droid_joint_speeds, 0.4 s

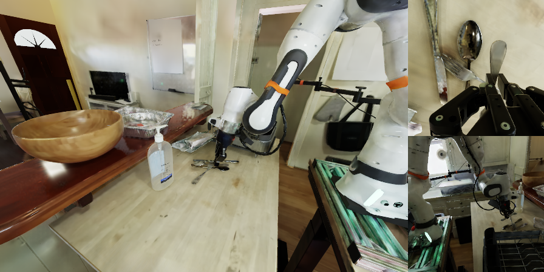R joints -10 24 15 -135 -3 169 -20, 549 67 62, 19 8 -98, -42 91 -1, 11. Camera 395 611 464, 34 -84 -43, -92 -40 4

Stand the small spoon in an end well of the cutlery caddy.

[0.00, -0.09, -0.01, 0.00, 0.01, -0.14, 0.02, 1.00]
